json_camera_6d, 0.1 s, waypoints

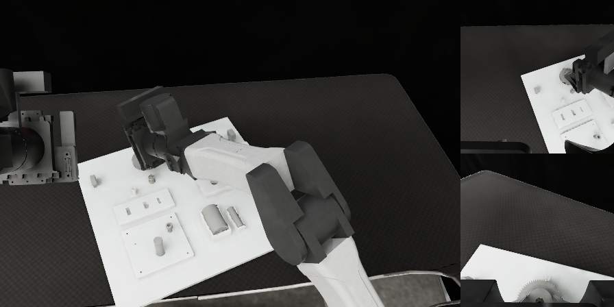R -184 2 918, -57 -14 81, 76 -47 45, 30. L -282 31 662, -5 -6 100, 100 -4 4, 74. Camera 711, 0 -70 -72
{"right": {"position": [-0.184, 0.002, 0.918], "rotation": [-0.317, -0.873, -0.371, 0.760, -0.468, 0.450], "gripper": 0.030}, "left": {"position": [-0.282, 0.031, 0.662], "rotation": [-0.039, -0.997, -0.060, 0.998, -0.041, 0.043], "gripper": 0.074}}

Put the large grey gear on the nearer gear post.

{"right": {"position": [-0.187, -0.003, 0.908], "rotation": [-0.298, -0.876, -0.380, 0.760, -0.458, 0.461], "gripper": 0.018}, "left": {"position": [-0.282, 0.032, 0.663], "rotation": [-0.040, -0.998, -0.057, 0.998, -0.042, 0.043], "gripper": 0.074}}
